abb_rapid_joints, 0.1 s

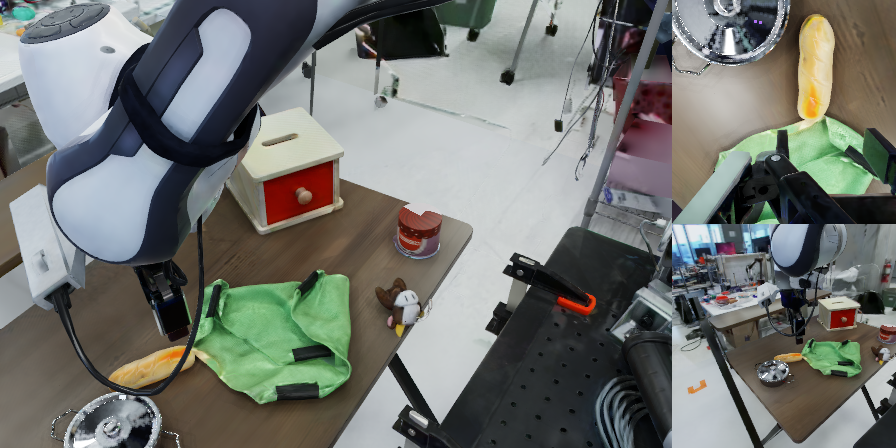R joints 24 46 -7 -97 1 142 131, 637 193 95, 0 -6 -100, 92 -38 2, 58. Camera 208 438 610, 47 -60 -64, -79 -61 0
MoveAbsJ [23.7,45.6,-6.6,-97.4,0.8,142.2,130.8], vmax, fine, tool0;
g_MoveTo 58.1;

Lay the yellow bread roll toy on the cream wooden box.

MoveAbsJ [22.1,48.3,-4.7,-93.8,2.7,141.9,129.4], vmax, fine, tool0;
g_MoveTo 58.2;
